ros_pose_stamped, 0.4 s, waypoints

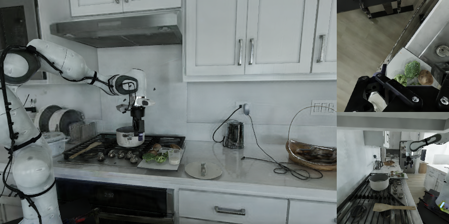R 432 61 205, -6 -4 -100, 19 98 -5, 87. Camera 50 -806 496, 54 82 -16, 83 -55 -1
pose: {position: {x: 0.4320, y: 0.0612, z: 0.2049}, orientation: {x: -0.096, y: -0.995, z: 0.023, w: 0.030}}
gripper: {position: 0.0870}

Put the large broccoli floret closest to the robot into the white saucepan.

pose: {position: {x: 0.5000, y: 0.0831, z: 0.1363}, orientation: {x: -0.042, y: -0.999, z: -0.001, w: 0.002}}
